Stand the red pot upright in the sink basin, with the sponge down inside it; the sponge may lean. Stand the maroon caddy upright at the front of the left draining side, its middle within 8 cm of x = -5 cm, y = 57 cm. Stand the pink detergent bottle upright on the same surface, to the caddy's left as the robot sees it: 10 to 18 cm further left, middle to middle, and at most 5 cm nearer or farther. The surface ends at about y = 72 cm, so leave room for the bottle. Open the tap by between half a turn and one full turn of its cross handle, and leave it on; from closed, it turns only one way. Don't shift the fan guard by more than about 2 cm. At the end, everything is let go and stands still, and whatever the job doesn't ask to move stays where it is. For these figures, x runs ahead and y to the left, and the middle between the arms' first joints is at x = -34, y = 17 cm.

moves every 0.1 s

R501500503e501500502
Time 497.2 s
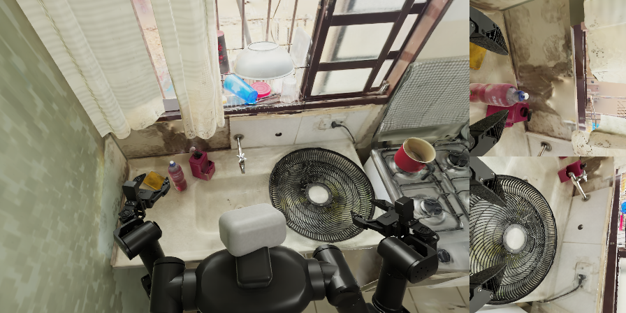C556 R614742357464557574590499544092e607755260 L413744396517528594598499482092e436771283

R504499512501500501500e504500508
R510499524503501503500e508500516
R513499536503502504500e512499523
R516498545503502505500e516496530
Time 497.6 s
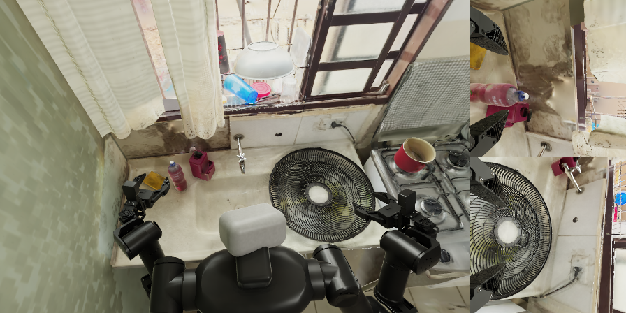C556 R619742367464553577591501541092e611754267 L413744396517528594598499482092e436771283

R518498554503502505500e519493536
R521499560502504505500e520490540
R523499563501505505500e521485542
R526499564500507504500e522480543
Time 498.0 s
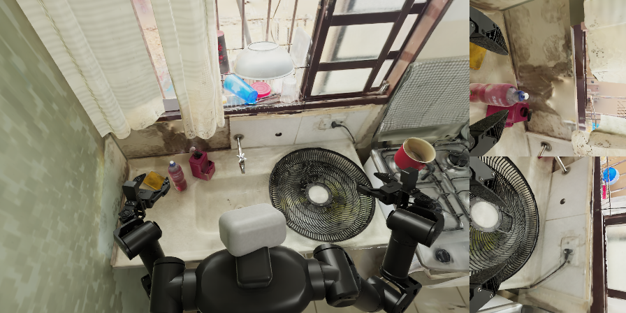C556 R628742392467549580594506535092e619749282 L413744396517528594598499482092e436771283

R531499563498509502500e521476542
R535499558496510501500e521471540
R540500551495512500500e519468536
R547500542495514498500e517466531
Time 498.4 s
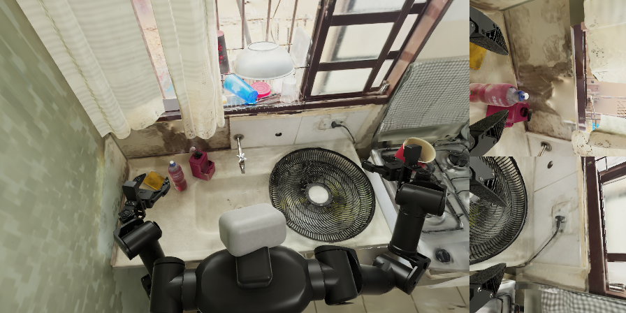C556 R644742414480553582598508518092e626738297 L413744396517528594598499482092e436771283

R553499532494516497500e516465525
R557498522494517497500e514464521
R559496511494517497500e512465516
R558496502494517497500e510468511
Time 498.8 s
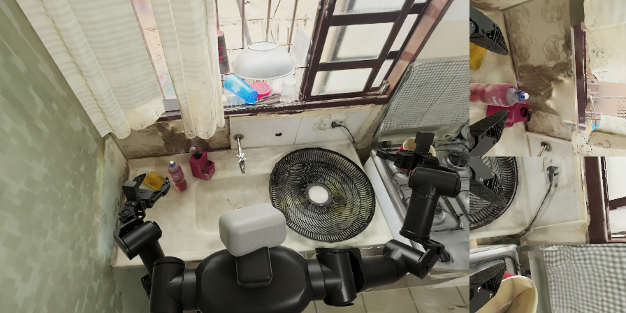C556 R667742421503561579600504493092e632725304 L413744396517528594598499482092e436771283

R554494496495516497500e508472508
R545495492496513498500e506478505
R534496491497510498500e505483502
R520497493498506499500e503490500
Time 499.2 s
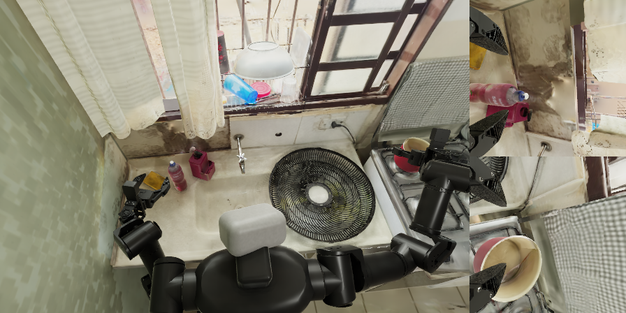C556 R684740419518564574597500476092e634717306 L413744396517528594598499482092e436771283

R508499497e501496500
hold
hold
hold
hold
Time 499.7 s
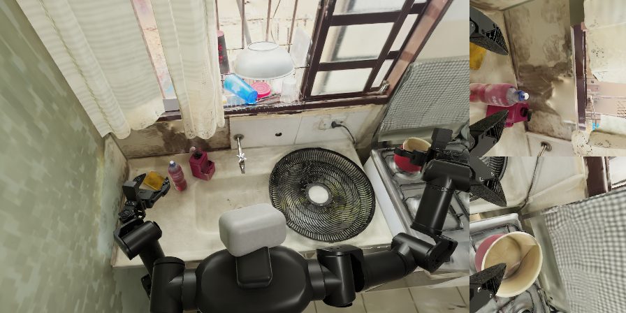C556 R685740418519565574597500475092e634716307 L413744396517528594598499482092e436771283

R501503504500500500460
R502507508500500500460
R501509510500500500462
R501510510500500500478
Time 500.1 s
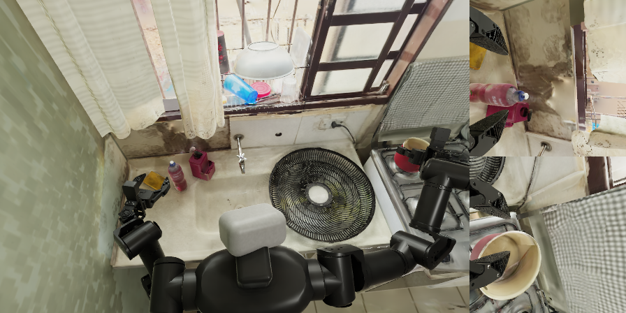C556 R686743421519565574597500475054e634715308 L413744396517528594598499482092e436771283

R501510510500500500493
R502510510
R501510511
R502510511
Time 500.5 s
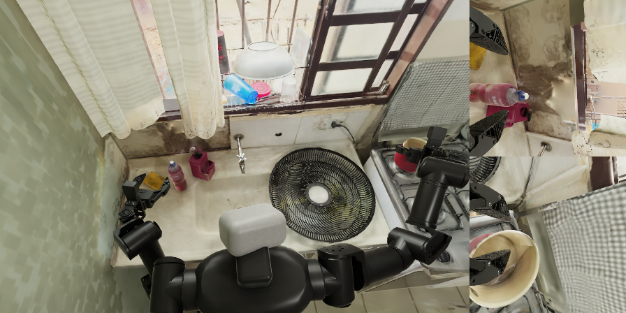C556 R687746425519565574597500475050e633715311 L413744396517528594598499482092e436771283

R501510511
R501510510
R501509510
R501509510
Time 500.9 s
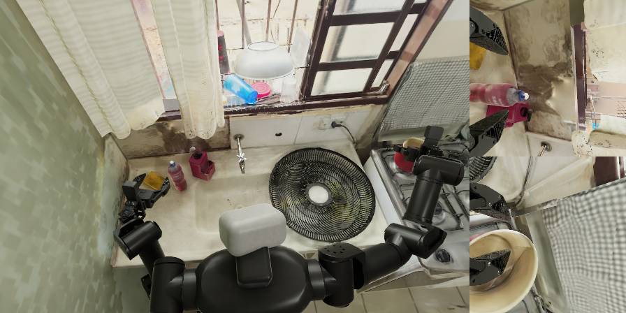C556 R688750429519565574597500475050e631715315 L413744396517528594598499482092e436771283

R500506507500500500460
R499503504500500500460
R500500502500500500460
R500500501500500500476
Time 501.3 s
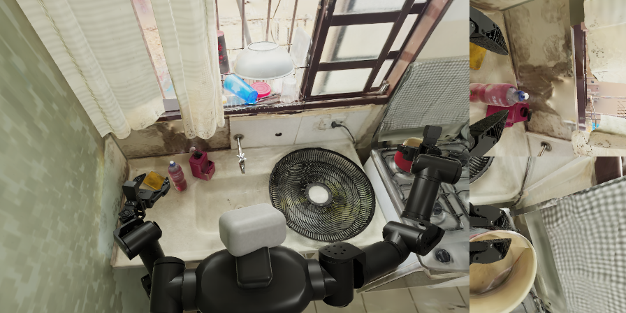C556 R688751430519565574597500475009e630715317 L413744396517528594598499482092e436771283

R499501501500500500490
R499501500500500500494
R499501500500500501494
R499501500500500501494
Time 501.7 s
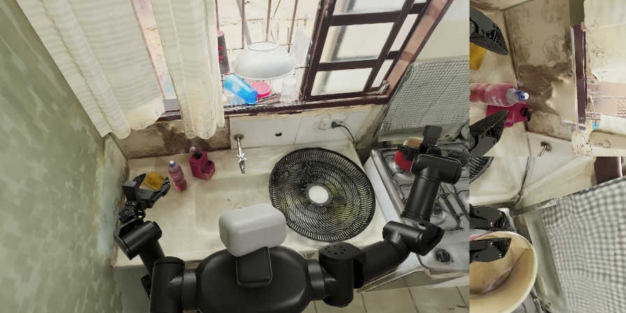C556 R688751430519565574597500475007e630715316 L413744396517528594598499482092e436771283

R500498496
R500495491
R501492488
R503490488
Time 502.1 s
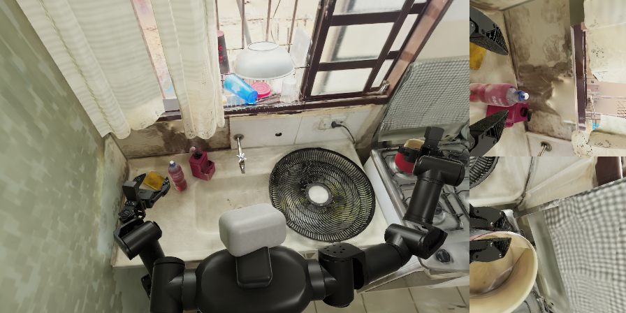C556 R687750427518565573597501475007e632715314 L413744396517528594598499482092e436771283

R503489488
R503488488
R504486489
R503486490
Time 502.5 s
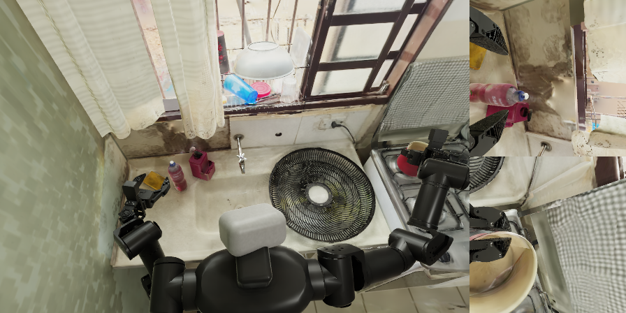C556 R688748422518566573597501475007e633715310 L413744396517528594598499482092e436771283

R503486489
R503486489
R503486489
R502486490
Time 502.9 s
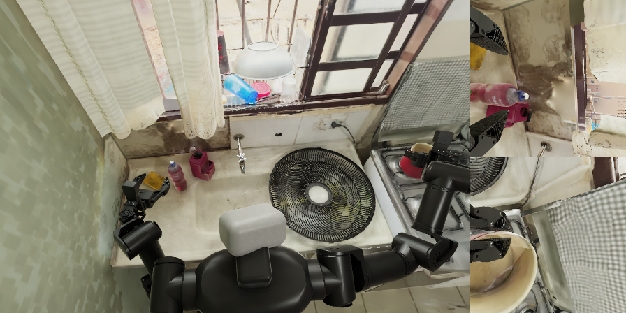C556 R688744418518566573597501475007e635715306 L413744396517528594598499482092e436771283

R503486489e505494488
R503486489e505493487
R504489493
R502493498
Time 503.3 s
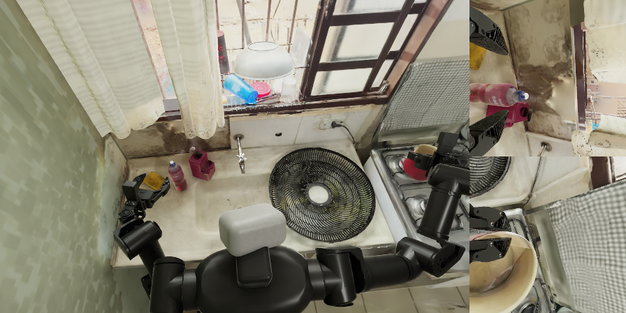C556 R689742414518566573597501475007e636714303 L413744396517528594598499482092e436771283

R501495501
R501494501
R501494501
R501494501
R501495501
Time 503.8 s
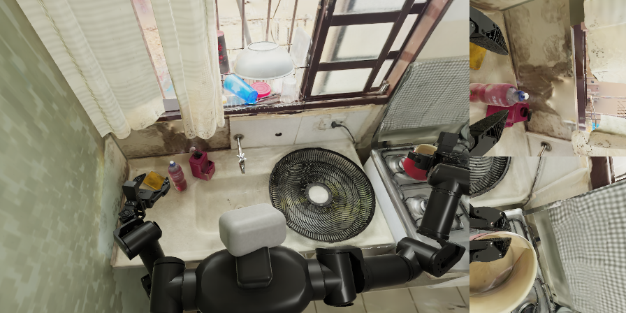C556 R689741414518565573597501475007e636714302 L413744396517528594598499482092e436771283

R501497501
R500498501
hold
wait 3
R495501503500498499494e500500500
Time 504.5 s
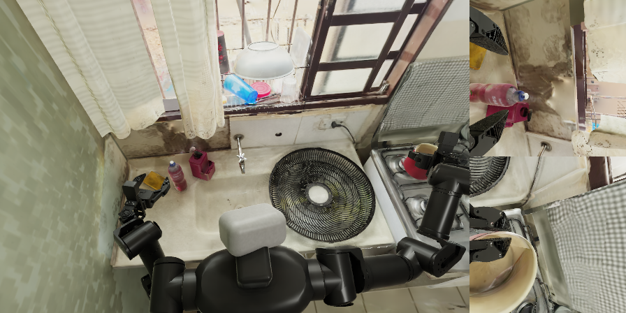C556 R689741414519565574597500475007e636714303 L413744396517528594598499482092e436771283

R480502511499495498494e499502502
R457506521499490498494e498505504
R432509530499484497494e496510506
R410513533499479496494e494513508
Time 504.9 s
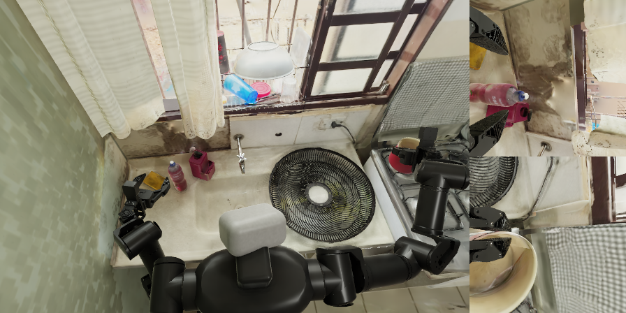C556 R669743423509565575600496491007e635716304 L413744396517528594598499482092e436771283

R387517532499475496494e493515509
R367520525499472497494e491516510
R349523512499469498494e490517512
R337525494499466499494e489518512
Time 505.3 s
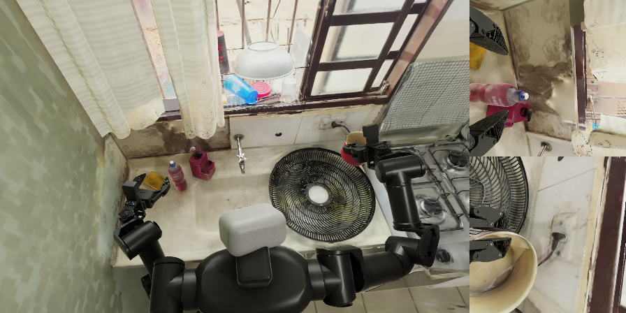C556 R614750430481566573595493531007e632722308 L413744396517528594598499482092e436771283

R400516491499479499494e493511508
R398516478499478500494e492510508
R373516459500472499494e490513510
R393514462498476502494e491511508
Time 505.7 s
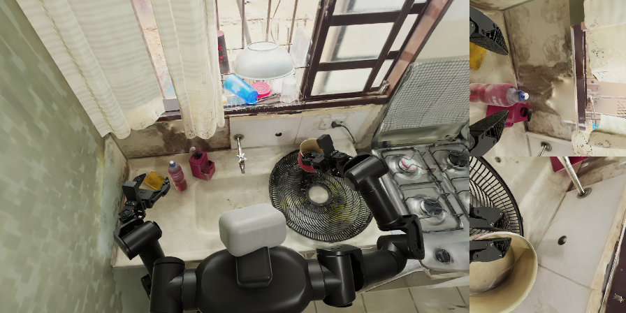C556 R567757419457567560578494562007e628727311 L413744396517528594598499482092e436771283

R406514452498478501494e491510508
R394510433500473501494e490511509
R411509440498477503494e491510507
R429508438498480502494e492509507
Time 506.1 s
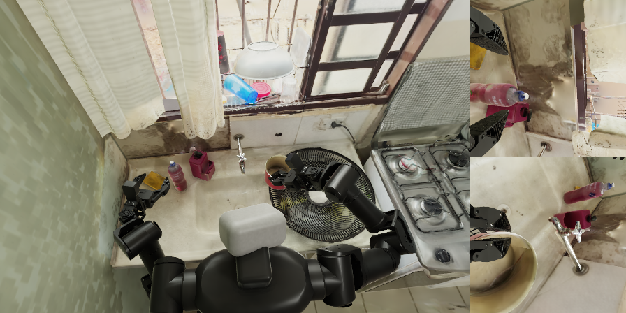C556 R533761397440567544556496583007e625731314 L413744396517528594598499482092e436771283

R427504426500478501494e490509508
R413504399497471504494e488511509
R440502416498477503494e490509507
R462500439499484502494e493506505
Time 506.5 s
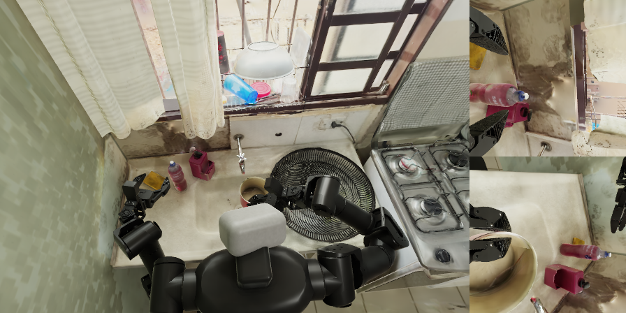C556 R507762364427566520527500596006e622733317 L413744396517528594598499482092e436771283

R478500461500490501494e495504504
R491500485500496500494e498502502
R497499498
hold
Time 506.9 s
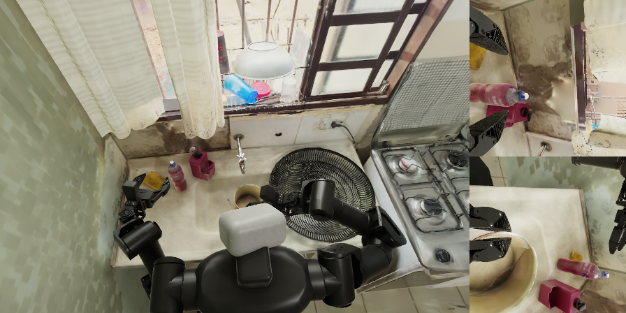C556 R503762357426565516521500598006e620734318 L413744396517528594598499482092e436771283

hold
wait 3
R496502503500501501494e499502499
R488506512499504503494e493507502
R477513523498508505494e485514506
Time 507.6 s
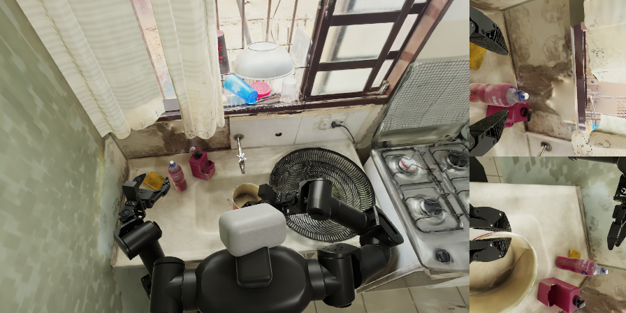C556 R500763361425563519525501597006e618736319 L413744396517528594598499482092e436771283

R467522531497511506494e477519510
R461534531497512505494e471521513
R458545528497512502494e466522514
R458554522497512499494e463521514
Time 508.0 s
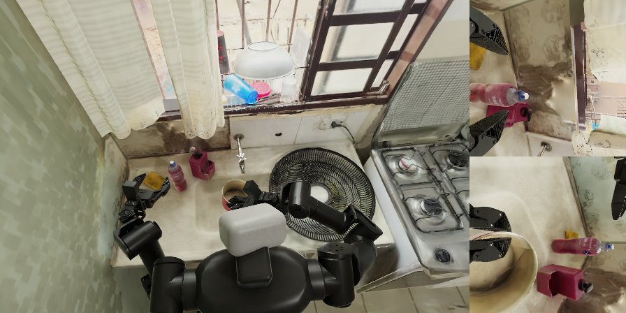C556 R484777374426560531543506590006e607744324 L413744396517528594598499482092e436771283

R460558515498511497494e462518513
R466557508499509495494e465515511
R473551502501507494494e469512509
R480539500502505495494e476508506
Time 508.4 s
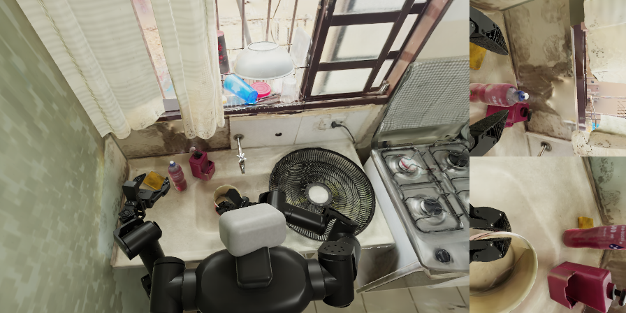C556 R472798378435564541555502584006e594750328 L413744396517528594598499482092e436771283

R488524498502502497494e485504504
R495509499e494502502
hold
R500499501
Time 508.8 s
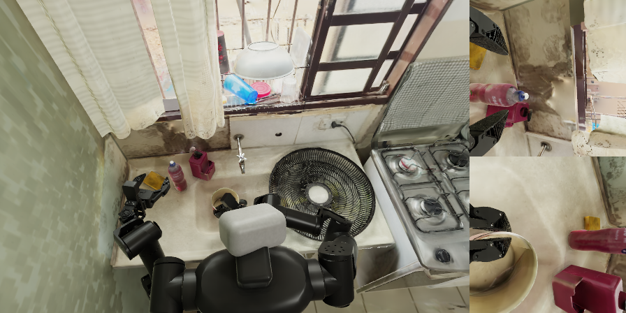C556 R470802378436565542555500583006e591751328 L413744396517528594598499482092e436771283

R500499501
hold
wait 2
R498504500
R496509500
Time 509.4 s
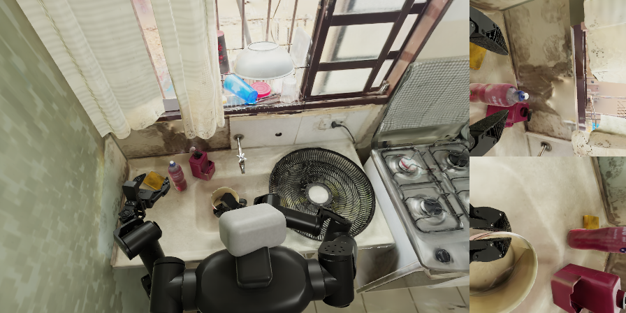C556 R470803379436564543556499583006e590751328 L413744396517528594598499482092e436771283

R495514498
R496516497
R498515498
R499514498
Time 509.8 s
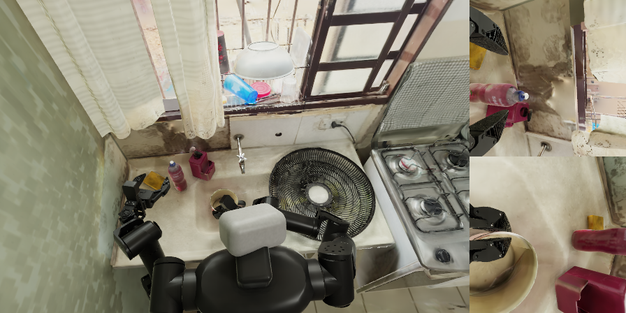C556 R468808379436564543556500583006e589752328 L413744396517528594598499482092e436771283

R500508498499500499536
R499503497499500499536
R500502498499500500531
R501503498499500500514
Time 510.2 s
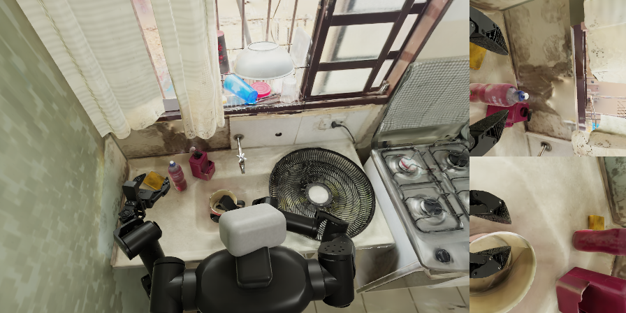C556 R468808379436564543556500583039e589753327 L413744396517528594598499482092e436771283

R503498496
R505494495
R505489496
R506489496
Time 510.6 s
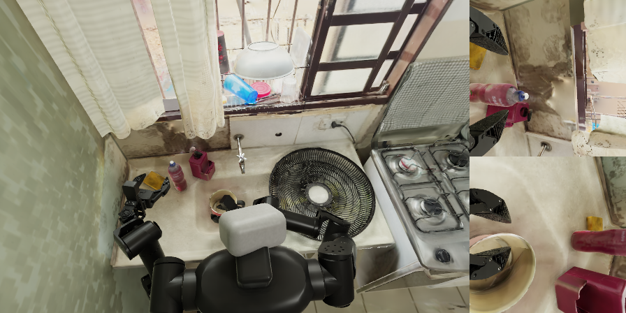C556 R469805377437565542556500583041e590752328 L413744396517528594598499482092e436771283

R506488497
R505488497
R505487497
R505488496
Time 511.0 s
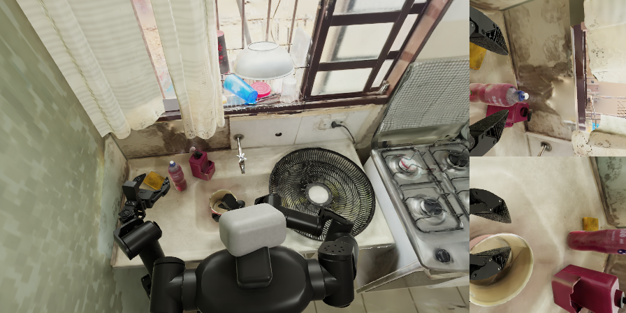C556 R471800376437565543556500583041e592751328 L413744396517528594598499482092e436771283

R503493498
R502499499
R501502499
R501502499
R501502499
R501502499
R501502499
hold
R506500503500501499500e504497502
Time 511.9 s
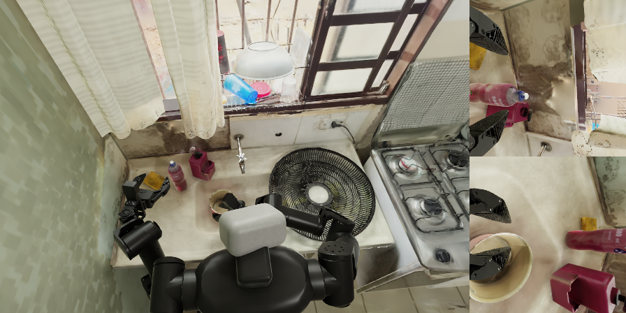C556 R472798376437565543556500583041e593751328 L413744396517528594598499482092e436771283

R523499515499502497500e513487507
R546494531499505495500e527473511
R567484547500509493500e538459513
R582472556500512493500e545448510
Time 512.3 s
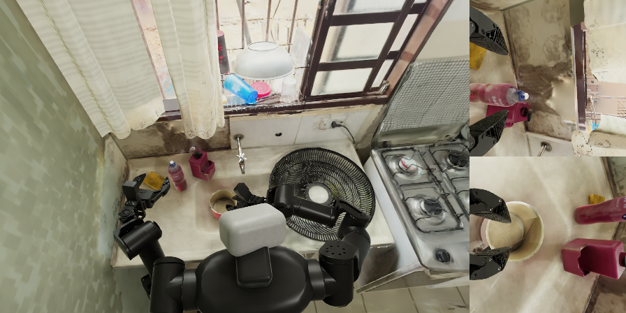C556 R492796388446571545563499578041e605738331 L413744396517528594598499482092e436771283

R591459559500515494500e548441503
R596447556500518496500e547438494
R593437549501519499500e544440484
R584434539501519501500e538447477
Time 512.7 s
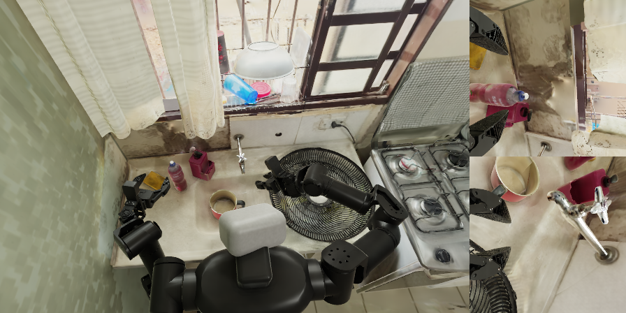C556 R529775407461574555580498560041e622716328 L413744396517528594598499482092e436771283

R570438527502517503500e530457475
R552450517502513503500e521469477
R532469509501508502500e512482484
R511487503e504493494
